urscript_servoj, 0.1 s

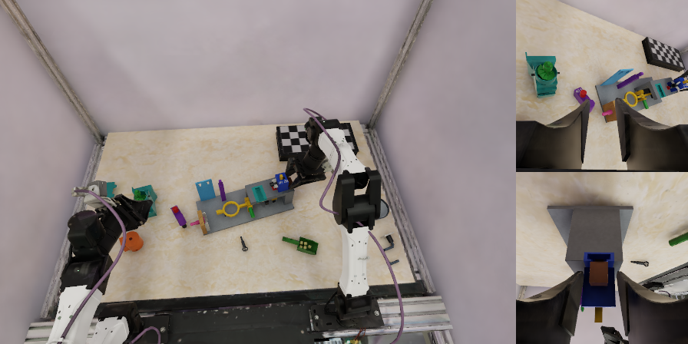R joints 5 126 114 -78 -15 81, 416 -191 118, -5 27 -96, -97 -24 -2, 46. L joints 2 39 32 -7 15 -25, 291 258 237, 94 -23 -26, -8 -87 48, 36. Camera -131 -43 983, 56 -3 -83, -6 -100 0
servoj([0.0880, 2.2062, 1.9896, -1.3590, -0.2612, 1.4150]) # right
rq_move(124) # right
servoj([0.0336, 0.6881, 0.5596, -0.1239, 0.2629, -0.4448]) # left
rq_move(152) # left

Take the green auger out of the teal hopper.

servoj([0.0641, 2.2168, 2.0107, -1.3832, -0.2691, 1.3901]) # right
rq_move(123) # right
rq_move(151) # left
